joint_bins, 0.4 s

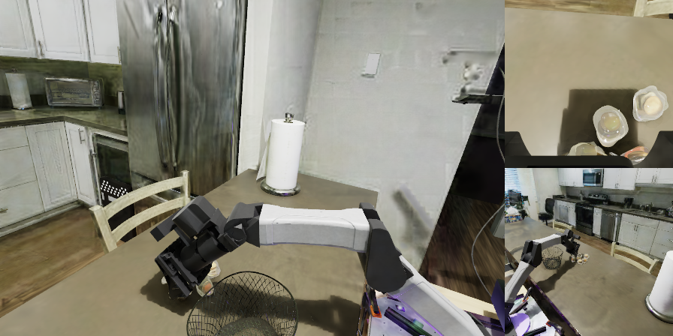R joints 19 144 138 -40 8 8, 590 189 23, 69 10 -72, 14 -99 0, 45. Camera 254 533 499, 43 -83 -35, -88 -48 7

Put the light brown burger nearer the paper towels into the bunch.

128 128 128 128 128 128 158
